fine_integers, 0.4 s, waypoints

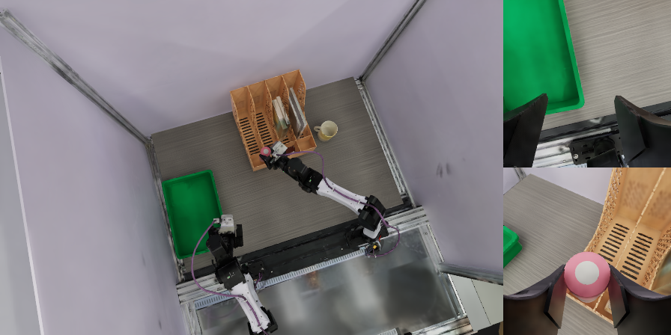R 477 60 242, 83 51 -23, 52 -85 -1, 44. L 207 309 250, 67 -17 -72, -25 -97 -1, 75. Camera 175 221 1534, 19 -6 -98, -30 -95 0
47749,6002,24194,-21416,-5986,-16918,4377,20664,30876,24978,28067,-3634,11386,7524

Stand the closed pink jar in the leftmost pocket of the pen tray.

48939,7355,20206,-22001,-6105,-16490,0,20662,30876,24980,28070,-3652,11385,7504
